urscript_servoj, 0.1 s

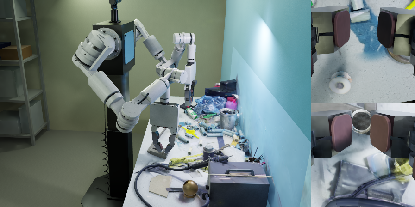R joints 140 -69 34 98 -127 109 -24, 341 -282 44, 0 -1 -100, 99 -15 0, 22. L joints -127 -96 140 -107 -33 132 -59, 439 206 156, 0 0 -100, -20 -98 0, 38. Torso joints 362. Base. Camera 563 -1793 884, -16 92 -34, 98 18 0
servoj([2.4390, -1.2034, 0.5861, 1.7113, -2.2108, 1.8951, -0.4147]) # right
rq_move(199) # right
servoj([-2.2099, -1.6727, 2.4407, -1.8760, -0.5818, 2.2984, -1.0338]) # left
rq_move(160) # left
set_torso([0.362])
set_base([0.000, 0.000, 0.0000])

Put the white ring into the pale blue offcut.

rq_move(200) # right
set_base([0.006, 0.000, 0.0195])
